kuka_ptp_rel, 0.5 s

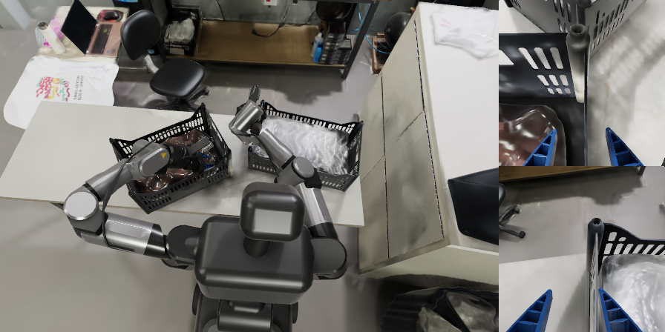R joints -99 -6 44 -39 153 -78 147, 629 40 211, 70 -8 -71, -12 -99 0, 39. L joints -95 108 -89 -123 -51 -39 -55, 371 200 207, 37 -57 -74, -83 -56 1, 40. Camera -163 19 1234, 46 2 -89, 8 -100 2

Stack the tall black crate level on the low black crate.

R: PTP_REL {A1 0.38, A2 -0.15, A3 -0.10, A4 -8.69, A5 -1.73, A6 -1.67, A7 -2.87}
R: GRIP(40.6)
L: PTP_REL {A1 1.23, A2 13.57, A3 -0.07, A4 -5.13, A5 -5.68, A6 2.52, A7 -11.31}
L: GRIP(40.5)
